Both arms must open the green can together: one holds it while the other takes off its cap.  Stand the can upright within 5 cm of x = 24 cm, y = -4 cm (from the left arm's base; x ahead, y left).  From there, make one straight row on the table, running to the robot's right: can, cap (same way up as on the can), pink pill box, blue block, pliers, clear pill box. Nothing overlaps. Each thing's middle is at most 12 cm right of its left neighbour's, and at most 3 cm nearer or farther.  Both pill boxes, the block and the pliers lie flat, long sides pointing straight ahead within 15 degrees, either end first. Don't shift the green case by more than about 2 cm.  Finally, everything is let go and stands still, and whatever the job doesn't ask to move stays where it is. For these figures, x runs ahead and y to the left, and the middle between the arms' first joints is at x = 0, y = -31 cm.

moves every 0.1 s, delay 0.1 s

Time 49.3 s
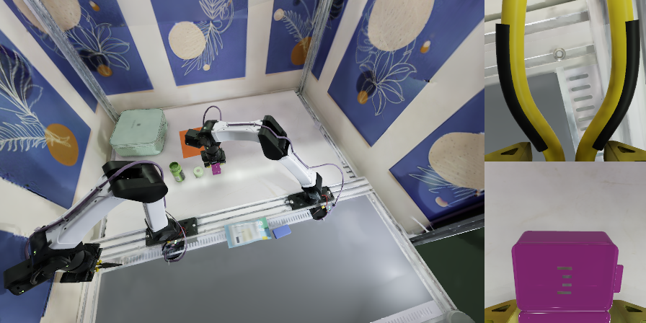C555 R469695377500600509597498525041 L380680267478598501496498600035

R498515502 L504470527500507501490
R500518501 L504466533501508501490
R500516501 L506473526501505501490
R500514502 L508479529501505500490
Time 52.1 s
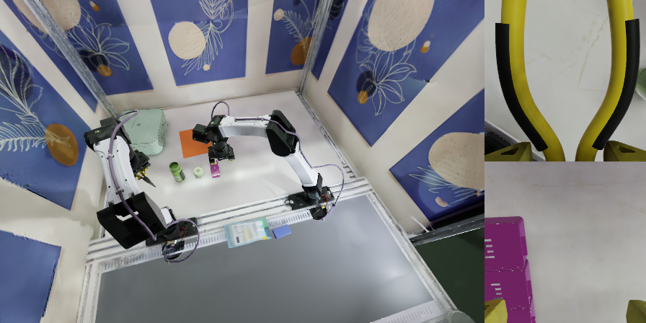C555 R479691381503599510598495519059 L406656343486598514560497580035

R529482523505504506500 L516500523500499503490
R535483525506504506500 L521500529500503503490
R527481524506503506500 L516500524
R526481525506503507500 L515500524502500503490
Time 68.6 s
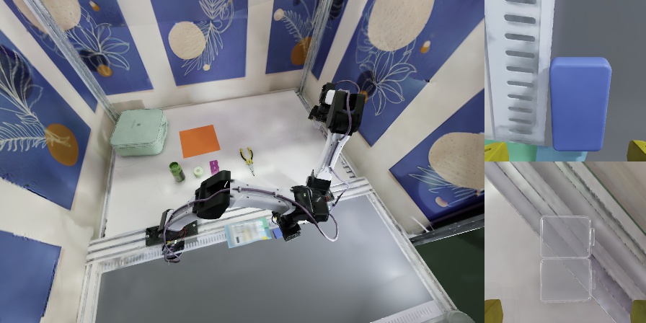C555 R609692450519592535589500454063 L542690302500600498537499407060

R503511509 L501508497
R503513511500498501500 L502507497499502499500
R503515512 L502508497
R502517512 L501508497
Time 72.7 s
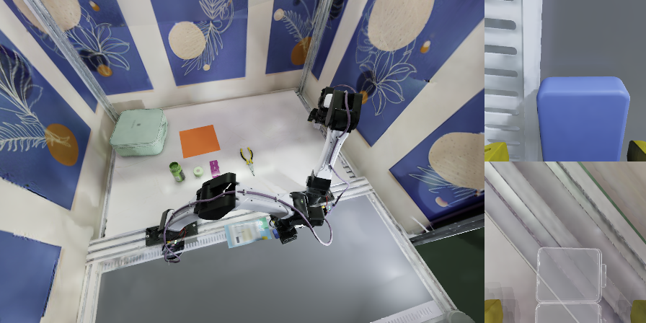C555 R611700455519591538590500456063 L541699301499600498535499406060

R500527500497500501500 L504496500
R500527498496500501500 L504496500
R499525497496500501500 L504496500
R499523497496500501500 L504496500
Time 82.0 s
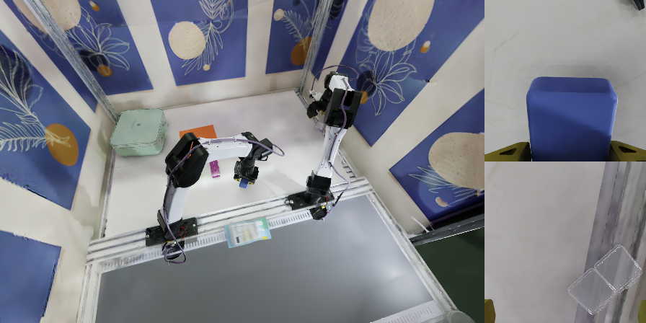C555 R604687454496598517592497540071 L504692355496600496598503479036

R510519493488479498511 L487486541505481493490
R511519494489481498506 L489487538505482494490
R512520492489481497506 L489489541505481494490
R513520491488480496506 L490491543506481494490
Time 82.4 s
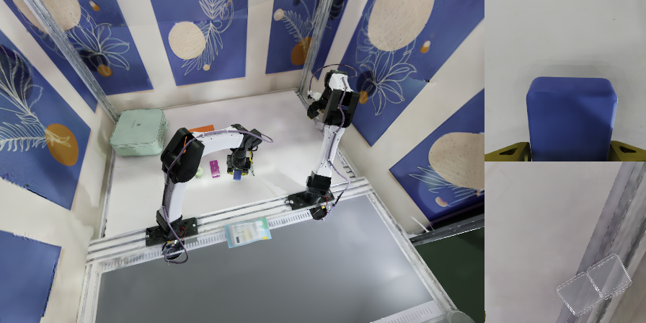C555 R605687455496599512583497556082 L496692365497600496600503499036

R513519492489481496500 L491494540505482495490
R514520493489481496500 L492503536504484496490
R513520491488481496500 L496507532504487496490
R513520492489482496500 L498508529504489496490
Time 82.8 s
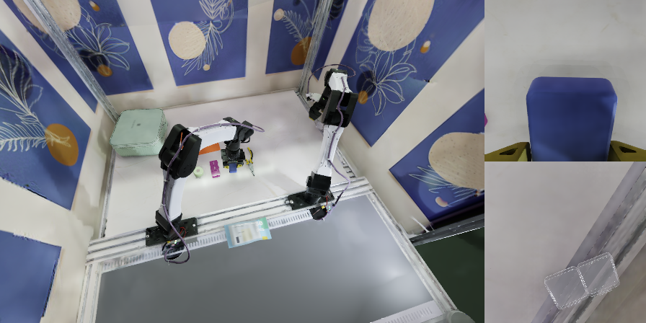C555 R607687455498600507572496570086 L490693374498600497599503516036

R511520491490486497500 L502504525505492495490
R511520491490486497500 L505503521505494495490
R511520493490486496500 L507503518505497495490
R512520494491486496500 L507505515505498495490
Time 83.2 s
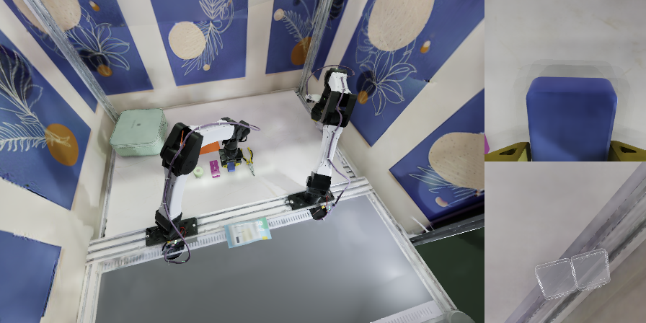C555 R609688455501600504563496578086 L488696377498600497597503523036

R511521493490487497500 L506507513504498496490
R509520493491488497500 L504507511503498496490
R510520494491487497500 L503509510503498497490
R511521493490486496500 L502509509502498497490
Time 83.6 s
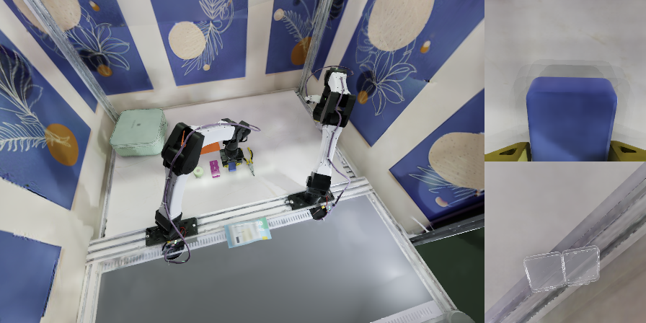C555 R611688455505600503552495585086 L489698379499600499597501523036

R511521493490487497500 L503508508502498497490
R509521493491490498500 L503505509502498497490
R507520492492494499500 L503502508503498497490
R505519493492496499500 L503501508502498497490
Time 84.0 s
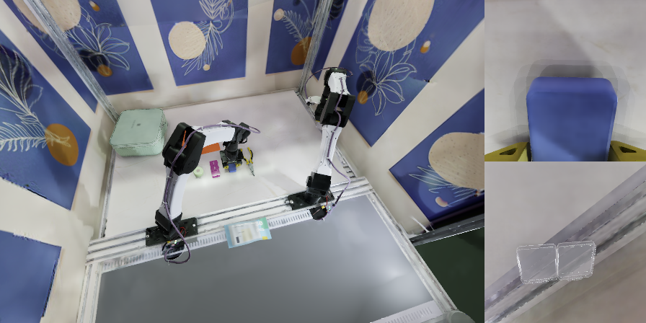C555 R613688455508600501544495590086 L489700379499600499597501524036

R504519493492497500500 L502500508502498497490
R504519493493497500500 L502500508502498497490
R505519493493498500500 L502500508502499497490
R505520493493498500500 L503500508502499497490
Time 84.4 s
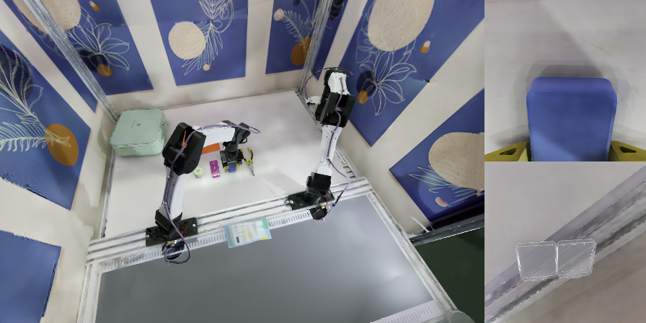C555 R613688455508600501542496590086 L489701379499600499597501524036

R504520493493498500500 L503500507502499497490
R504520493493498500500 L503500507502499497490
R504520493493498500500 L503500507502499497490
R504520493493498500500 L502500507502499497490
R504520493493499500500 L502500507502499497490
R503519494493499501500 L502499506502499498490
R503515494494499501500 L502499505
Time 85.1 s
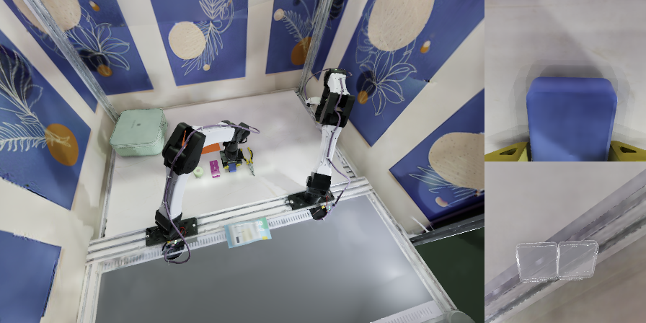C555 R613690455508600499541497591086 L489701380500600499597500524036

R502508495496499500500 L502499505
R503502497 L502499505
R503501497 L502499505
R502501498 L502499505
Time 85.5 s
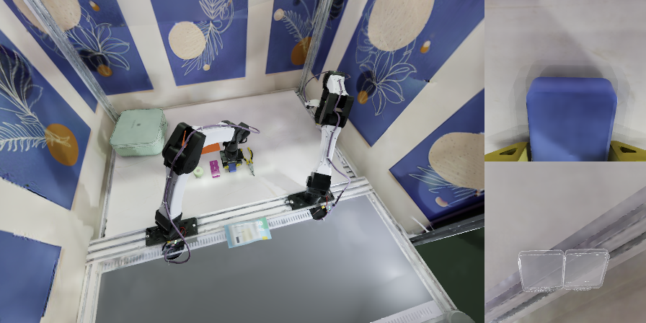C555 R613693454508600496541500591086 L489701380500600499597500524036

R502501498 L502499505
R502501498 L502499505
R502501498 L502499505
R502501498 L502499505
R502501498 L502499504
R502501498 L502499504
R502501498 L501499504
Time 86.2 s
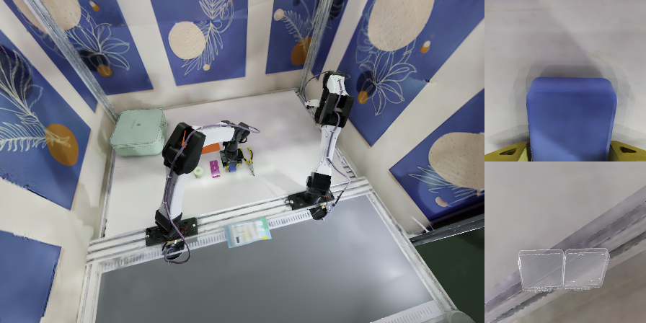C555 R613693454508600496541500591086 L489701380500600500597500525036

R502502498 L502499504
R502504497 L502499504
R502504497 L502499504
R502504498 L501499503
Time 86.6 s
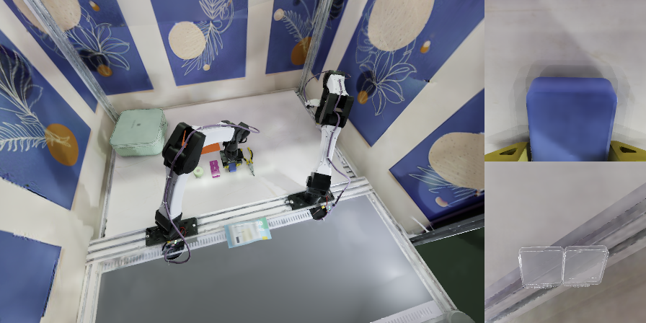C555 R613692454509600496540500592086 L489701380501600500597500525036

R502504498 L502499504
R502507497 L502499503
R502510497 L501499504
R503511497 L502499504
R503514497 L502499504
R504514499 L502499504
R505513500 L501499504
R505511502 L501499504
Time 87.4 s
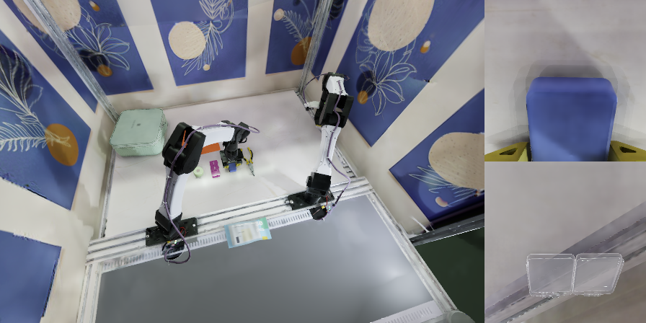C555 R613695452508599493540503592086 L489701380501600500597500525036

R506511503 L502499504
R506510502 L501499503
R506510502 L501499503
R506511502 L501499503
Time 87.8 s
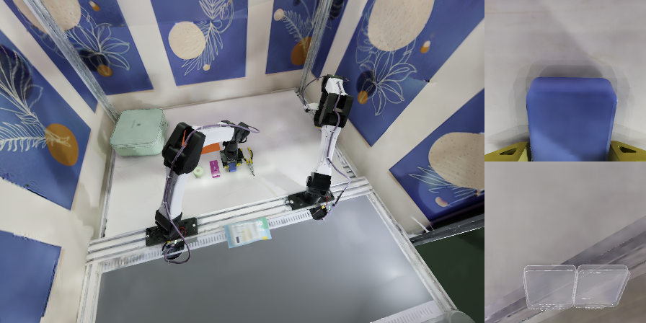C555 R613698452508599493540504592086 L489701380501600500597499525036

R506508503 L501499503
R506508503 L501499503
R506509503 L501499503
R506510502 L501499503
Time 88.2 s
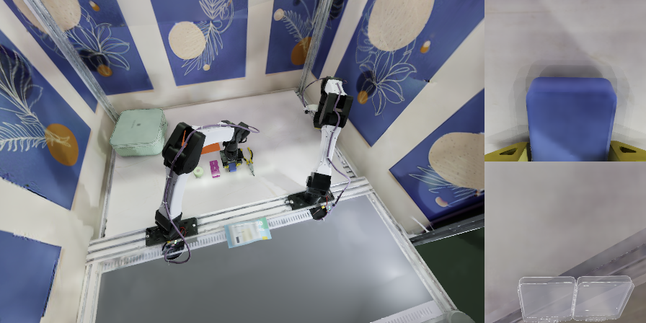C555 R613700452508599493540503592086 L489701380501600500597499525036

R506509502 L501499502
R506509502 L501499502
R506510501
R505511501
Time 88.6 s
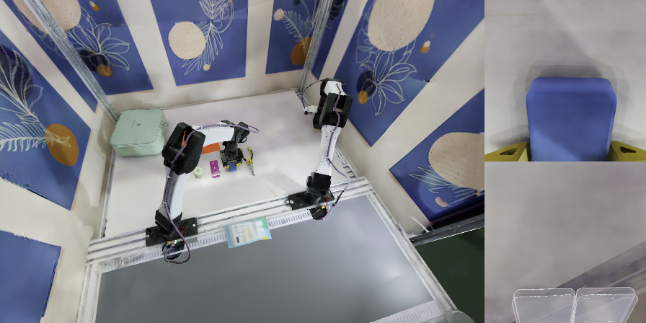C555 R613702452508599493540503592086 L489701381501600500597499525036

R506511501
R500500500500500500500
hold
R500499500
hold
R501499500497501501500
R501500499495502502500
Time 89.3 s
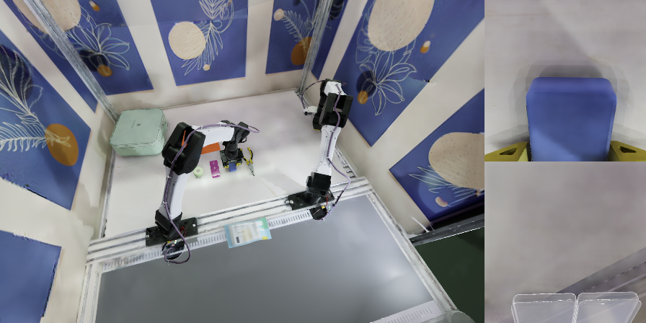C555 R613703452508599493540503592086 L489701381501600500597499525036

R501501498492502502500
R500505491489503503500
R499508488490503503500
R498509485491503503500
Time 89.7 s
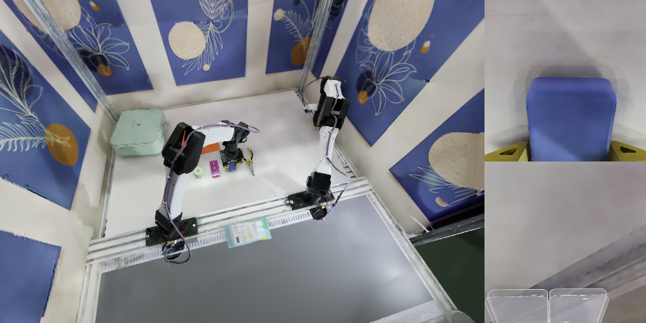C555 R614702456507599491540505592086 L489701381501600500597499525036

R498509485493503502500
R500509491496503502500
R500512493497502501500
R500514493497503501500
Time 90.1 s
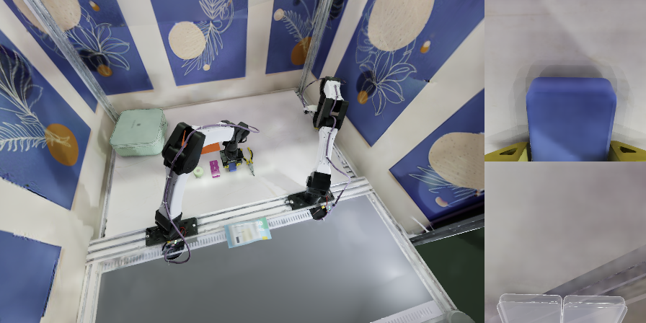C555 R613703454506599487540510591086 L489701381501600500597499525036

R501515494497503501500
R500500500500500500500
hold
R500499500
hold
R500499500500500500493 L501498500
R500499500500500500493 L501496500
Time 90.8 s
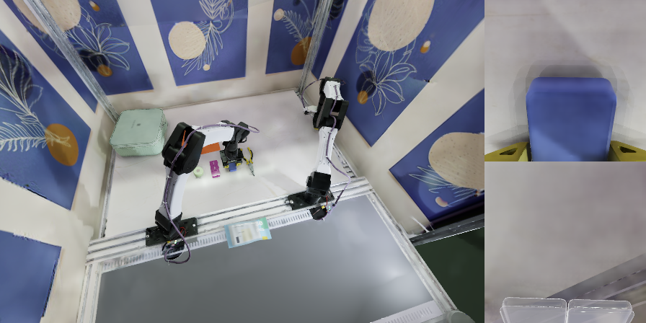C555 R613704453506599486540510591085 L489701381501600500597499525036

R500499500500500500464 L501496501500500500520
R499499499500500500468 L501496501500500499520
R497500498499500502483 L501496501500500500517
R497501497499501502488 L500497499
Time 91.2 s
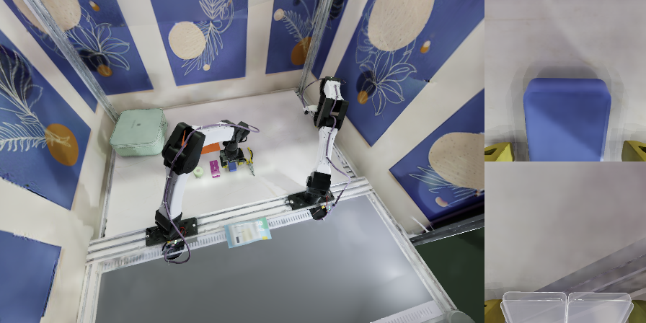C555 R614703454508599487540509591061 L490701381502600501597498525054

R497501497499501502488 L499497499
R497501498499500502488 L499498498
R496496498 L498487498
R495490497500500501490 L499477498
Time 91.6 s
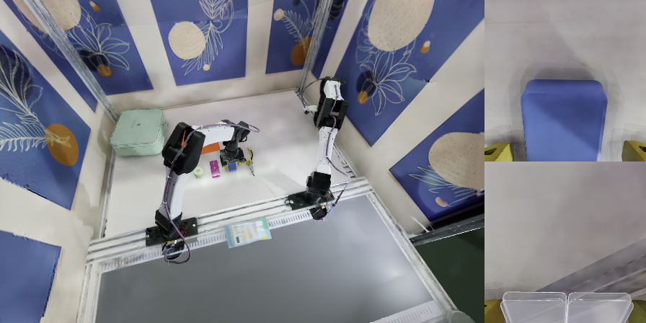C555 R614703454508599487540509591061 L490700382502600501597497525054

R492484497502500501490 L492464494
R490479495502500500490 L483457489
R492478496503500500490 L481464486497500502500
R488472499506500499490 L472465483497501502500
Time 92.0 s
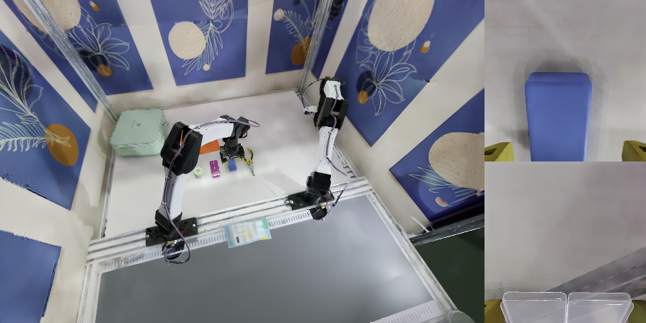C555 R614702452508599485539511591061 L490694383503600503596496526054

R484470499507500498490 L465469480497502502500
R483470501508500498490 L461473477497503502500
R483470505510500497490 L457477475496504503500
R485473505510500497490 L460481475495505503500
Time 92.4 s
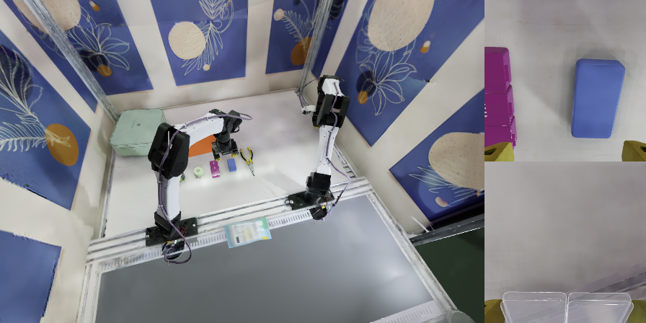C555 R609698449508598484537512592061 L481685382504600505595495529054

R488476504509501497490 L463484477495505503500
R490477505508501498490 L468487477495505503500
R494480506508501498490 L477491479495505503500
R494481505507501498490 L481491481495506502500
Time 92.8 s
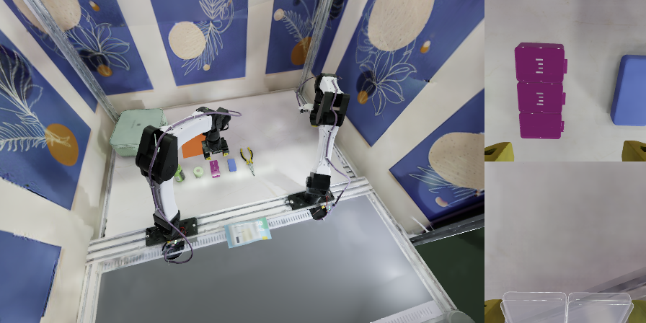C555 R605695448509599487536509593061 L473681380504600505595495530054

R494481504507501498490 L482492482496505502500
R494480504508501498490 L481492482496505502500
R494480504508501498490 L482491482496505502500
R496480504508502498490 L484492483496505502500
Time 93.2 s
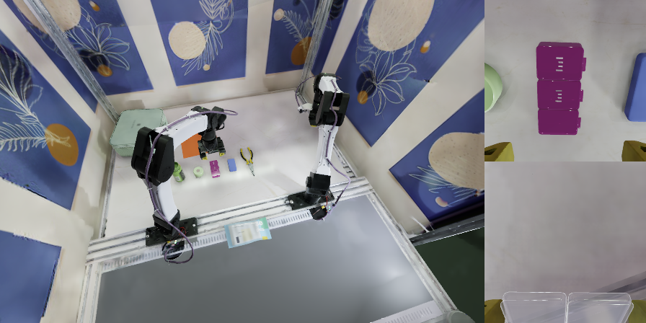C555 R603694448509599487535509593061 L469679379503600505596495529054

R496481505508502498490 L484493483495504502500
R496482505507502498490 L484493483495504502500
R495482505507501498490 L485493483495504502500
R496482505507501498490 L489494483496505502500
